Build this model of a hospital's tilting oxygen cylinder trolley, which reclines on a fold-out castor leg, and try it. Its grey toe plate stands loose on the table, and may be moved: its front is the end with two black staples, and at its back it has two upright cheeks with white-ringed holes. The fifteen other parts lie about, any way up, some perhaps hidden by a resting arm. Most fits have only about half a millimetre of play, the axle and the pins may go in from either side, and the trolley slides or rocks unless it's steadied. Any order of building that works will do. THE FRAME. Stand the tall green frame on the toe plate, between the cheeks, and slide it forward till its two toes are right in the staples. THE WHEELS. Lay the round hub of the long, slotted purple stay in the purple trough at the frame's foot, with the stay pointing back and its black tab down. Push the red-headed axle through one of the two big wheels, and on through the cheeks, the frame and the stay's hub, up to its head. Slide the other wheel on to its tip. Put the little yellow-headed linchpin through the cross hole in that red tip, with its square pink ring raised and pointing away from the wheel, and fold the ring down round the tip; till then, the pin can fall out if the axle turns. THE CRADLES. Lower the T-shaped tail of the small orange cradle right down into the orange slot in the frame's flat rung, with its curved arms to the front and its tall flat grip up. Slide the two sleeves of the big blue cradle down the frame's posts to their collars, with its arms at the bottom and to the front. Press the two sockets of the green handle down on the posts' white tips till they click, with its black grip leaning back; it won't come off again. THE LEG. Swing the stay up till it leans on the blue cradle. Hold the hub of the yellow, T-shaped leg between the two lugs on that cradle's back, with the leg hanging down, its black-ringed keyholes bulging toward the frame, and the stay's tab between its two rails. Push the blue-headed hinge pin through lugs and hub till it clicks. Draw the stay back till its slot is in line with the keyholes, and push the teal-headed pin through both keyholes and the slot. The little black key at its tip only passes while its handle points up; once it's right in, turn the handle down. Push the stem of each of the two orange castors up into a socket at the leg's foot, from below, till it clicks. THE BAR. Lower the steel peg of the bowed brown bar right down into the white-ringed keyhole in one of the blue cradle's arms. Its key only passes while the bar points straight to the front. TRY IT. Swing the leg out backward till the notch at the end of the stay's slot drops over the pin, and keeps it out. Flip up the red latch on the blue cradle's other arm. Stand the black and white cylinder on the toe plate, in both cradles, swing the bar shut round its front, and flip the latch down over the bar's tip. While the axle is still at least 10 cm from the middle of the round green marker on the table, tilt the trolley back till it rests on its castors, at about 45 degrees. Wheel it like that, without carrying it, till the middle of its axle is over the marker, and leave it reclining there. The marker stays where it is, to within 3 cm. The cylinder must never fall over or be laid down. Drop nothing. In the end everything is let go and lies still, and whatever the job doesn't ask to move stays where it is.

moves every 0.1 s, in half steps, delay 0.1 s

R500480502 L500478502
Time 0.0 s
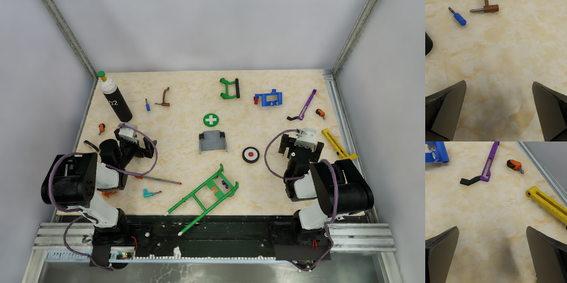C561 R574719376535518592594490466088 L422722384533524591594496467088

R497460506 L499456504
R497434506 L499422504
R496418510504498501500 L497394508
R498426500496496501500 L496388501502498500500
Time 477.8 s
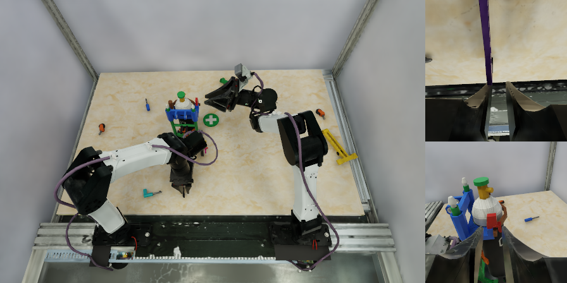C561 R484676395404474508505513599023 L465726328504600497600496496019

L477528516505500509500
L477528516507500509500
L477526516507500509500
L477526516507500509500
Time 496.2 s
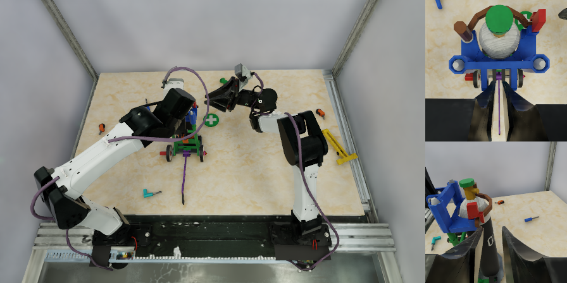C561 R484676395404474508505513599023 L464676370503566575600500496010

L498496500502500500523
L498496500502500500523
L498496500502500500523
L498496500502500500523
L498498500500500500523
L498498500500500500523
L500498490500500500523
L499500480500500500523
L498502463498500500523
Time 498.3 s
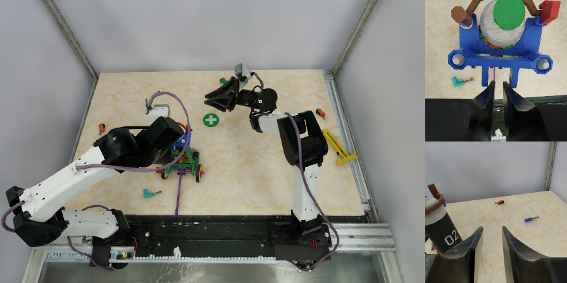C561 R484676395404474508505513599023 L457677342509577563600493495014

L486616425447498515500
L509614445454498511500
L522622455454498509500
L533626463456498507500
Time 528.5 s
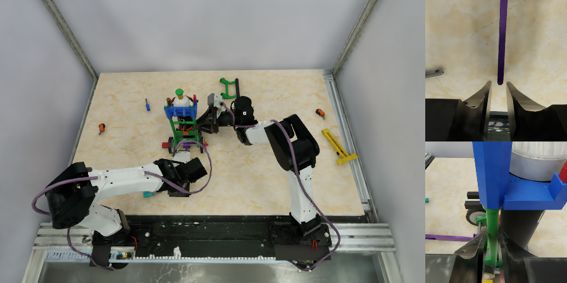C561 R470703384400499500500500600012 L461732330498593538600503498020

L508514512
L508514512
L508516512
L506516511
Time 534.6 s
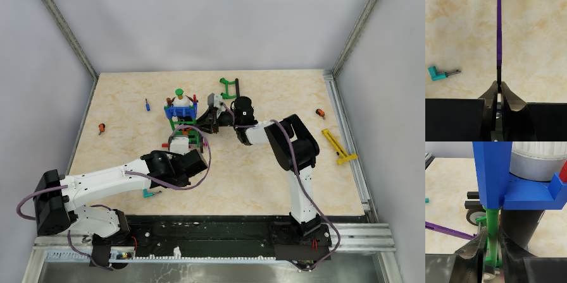C561 R470703384400499500500500600012 L463707336499583556600503498005

L492400570535496496500
L493400576535496496500
L493404580533496495500
L494406582531496495500
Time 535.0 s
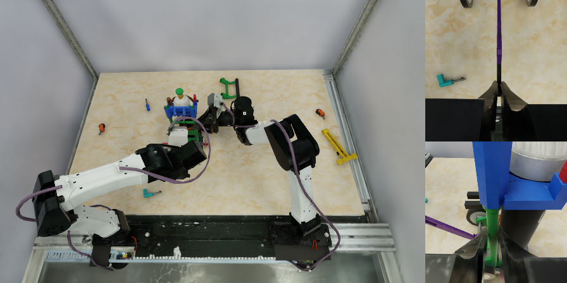C561 R470703385400499502502499600012 L463700342500580560600502497005

R501500496 L496408584529496495500
R501500494 L496414584525496496500
R501500494 L498424583523496498500
R501502496 L500436575518498499500
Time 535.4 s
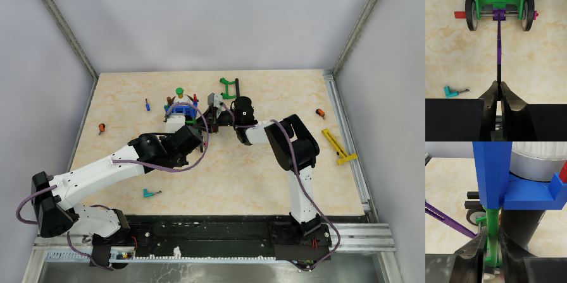C561 R470703385400499502502499600012 L463692351500575566600501499005

R501500496 L498448562516498501500
R501500496 L497456554514498500500
R501500496 L498462548512498500500
R501500496 L497466544512498498500
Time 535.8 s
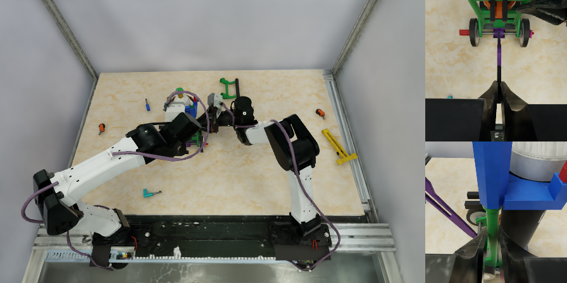C561 R470703385400499502502499600012 L463688357500573568600501499005

R501500496 L497468542511498498500
R501500496 L496472536508498499500
R501502496 L498472536508498499500
R501500496 L498474534508498499500
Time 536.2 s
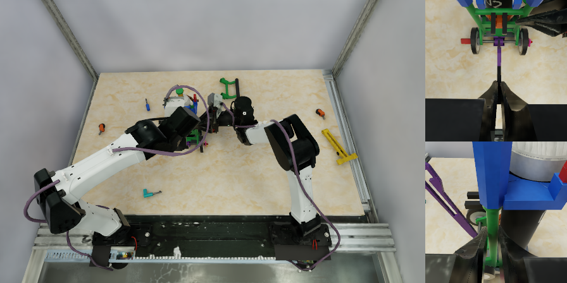C561 R470703385400499502502499600012 L463686361500572569600501499005

R501500496 L497476532506500499500
R501500496 L498478526506500499500
R501500496 L497482520
R501502496 L498484514
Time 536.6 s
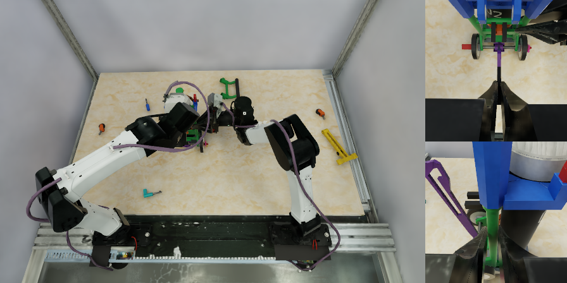C561 R470703385400499502502499600012 L463685363500571570600501499005

R501500496 L498484512
R501500496 L498484512
L498484512
L499486508
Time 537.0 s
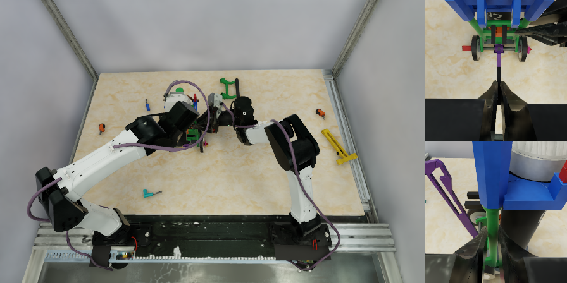C561 R470703385400499502502499600012 L463685364500571571600501499005

L499488506
L500488502
L500490502
L500490502
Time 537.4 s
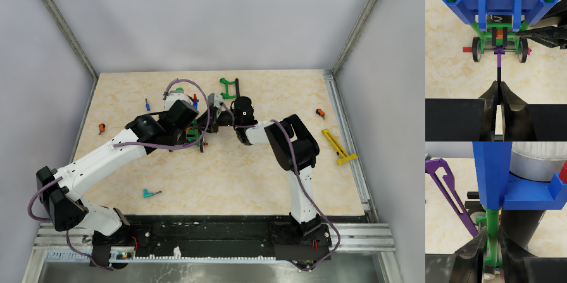C561 R470703385400499502502499600012 L463684365500571571600501499005

L500490502
L500490502
L500492500
L500492500
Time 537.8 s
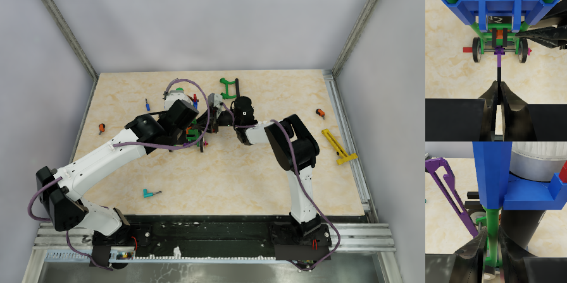C561 R470703385400499502502499600012 L463684365500571571600501499005

L500492500
L500494500
L500494500
L498494500
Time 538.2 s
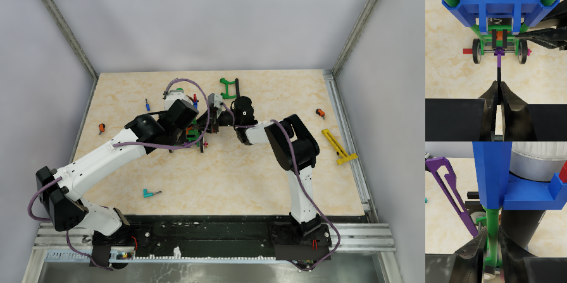C561 R470703385400499501501499600012 L463684365500570571600501499005

L498494500
L498494500
L498496500
L498496500
L498496500
L498496500
L498496500
L498496500
L498496500
L499500506496500501500
L498504514491500505500
L498502522489500504500
L499500530489500504500
L500502535489502504500
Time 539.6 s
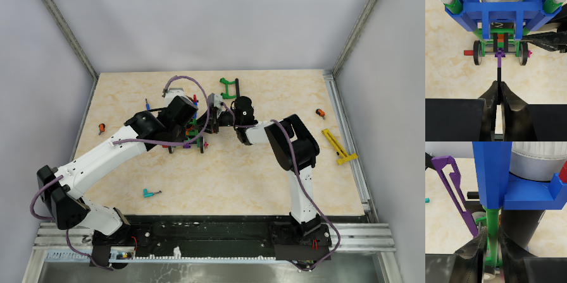C561 R470703384400499500500500600012 L463683367500572569600501500005

L500502535489502504500
L502504527491502505500
L502506525493502505500
L502506523493502503500
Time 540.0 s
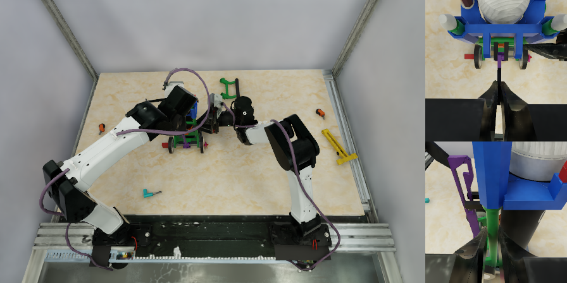C561 R470703384400499500500500600012 L462682371499575567600501500005

L500506522493502503500
L502506525493502503500
L502506525495502503500
L502508525495502503500
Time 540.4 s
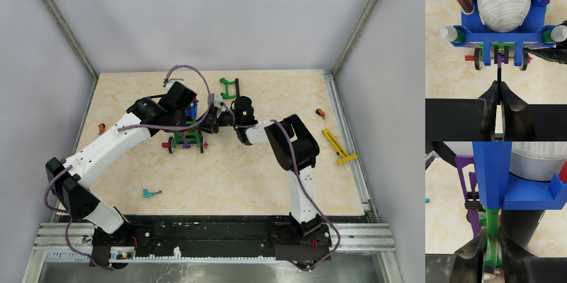C561 R470703384400499500500500600012 L462682373499576565600501500005

L502508527495502503500
L502508523
L503508519
L502508514
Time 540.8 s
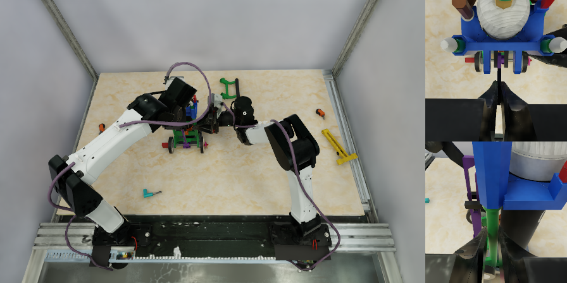C561 R470703384400499500500500600012 L462682374499577564600501500005

L502508512
L502508512
L500508510
L501510506
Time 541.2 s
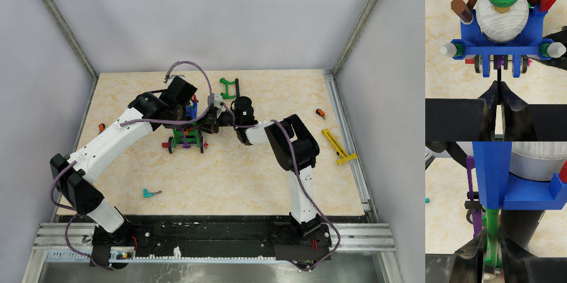C561 R470703384400499500500500600012 L463682376499577564600502499005

L500510502
L500510502
L500508502
L500510502
L500508500
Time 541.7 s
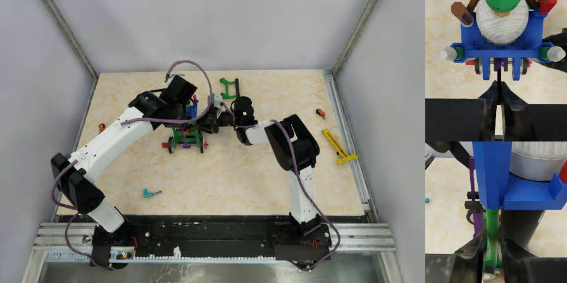C561 R470703384400499500500500600012 L463682376499577564600502499005

L500508500
L500508498
L500508498
L501508496
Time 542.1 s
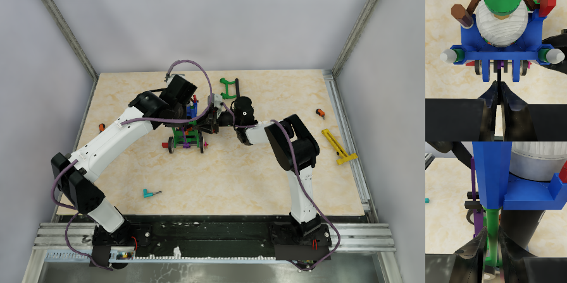C561 R470703384400499500500500600012 L463682377499576564600502499005

L499508496
L499508496
L499506494
L499506494
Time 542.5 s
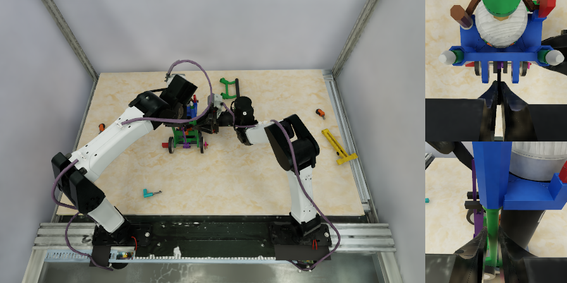C561 R470703384400499500500500600012 L463682377499576565600502499005

L497508493496500501490
L497510493495500503495
L497510493495500503522
L497510493495500503522
L497510491495500503519
L502504490
L504500490
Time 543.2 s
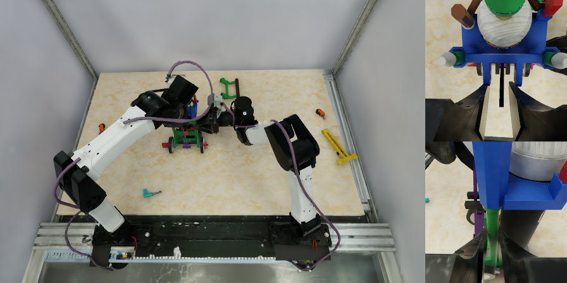C561 R470703384400499500500500600012 L462683377497577564600504500026

L503498492
L505498493
L507498495
L507498495
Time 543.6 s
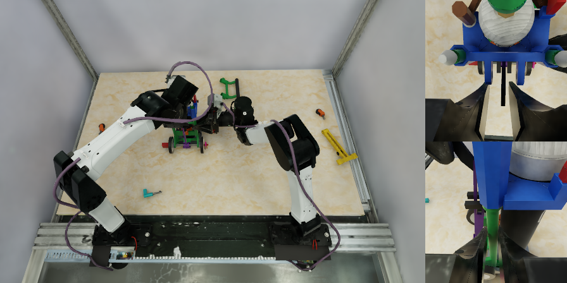C561 R470703384400499500500500600012 L462683377496577563600505500026

L505496497
L505496497
L505498497
L505498497
L502496498
L502498498
L502496498
hold
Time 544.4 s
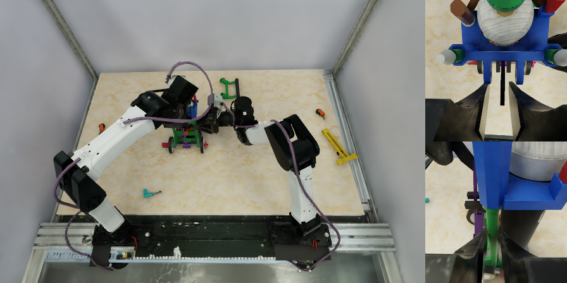C561 R470703384400499500500500600012 L462684376497578563600504499026

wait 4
L499492494498500502500
L498486486495500503500
L500474486
L502464488
L499476494
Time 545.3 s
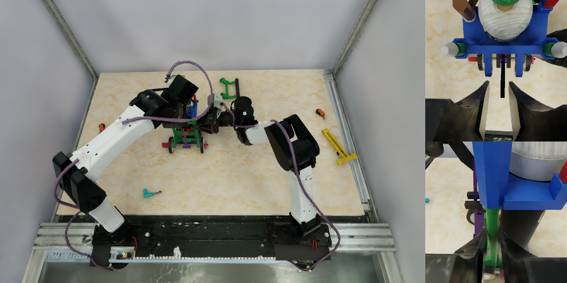C561 R470703384400499500500500600012 L462680374497578562600504499026

L499492496
L496508497495500505500
L500508500497500506500
L502506502
